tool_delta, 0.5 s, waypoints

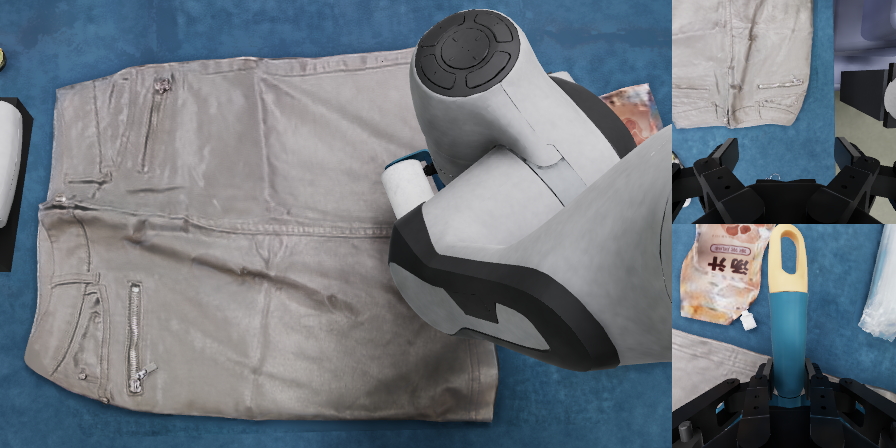R 163 786 299, 24 97 3, 32 -5 -95, 25. L -247 553 172, 1 100 0, -1 0 -100, 85. Camera 869, 0 94 34, 100 0 0

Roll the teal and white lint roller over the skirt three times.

R420521480509481471475
